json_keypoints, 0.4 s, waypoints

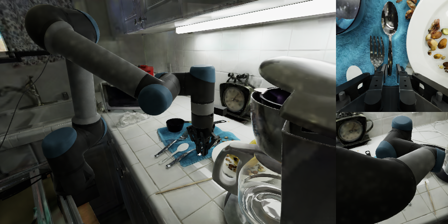R 431 -302 25, -1 1 -100, 14 -99 -1, 19. Camera 68 -681 402, 48 79 -39, 83 -55 -8
{"arm": {"points": [432.1, -303.2, 144.7, 428.6, -283.2, 24.8, 434.2, -321.8, 24.6]}}

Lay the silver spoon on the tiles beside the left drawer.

{"arm": {"points": [431.0, -302.3, 145.5, 428.7, -289.9, 25.6, 432.1, -313.8, 25.4]}}
